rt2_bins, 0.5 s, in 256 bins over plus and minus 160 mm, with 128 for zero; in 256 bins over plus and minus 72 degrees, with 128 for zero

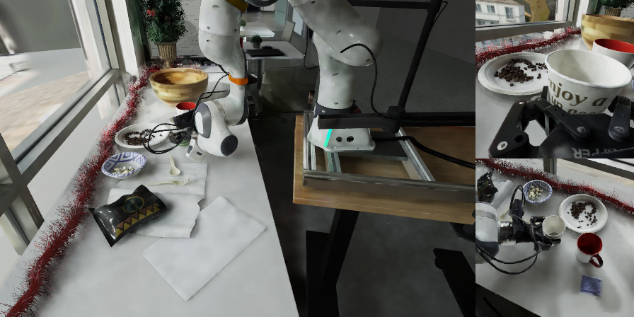R 567 -18 58, 74 -63 -25, -63 -77 8, 81. Camera 156 944 596, 15 -82 -55, -98 -18 0

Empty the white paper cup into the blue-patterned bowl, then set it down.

0 128 128 129 128 128 128 20
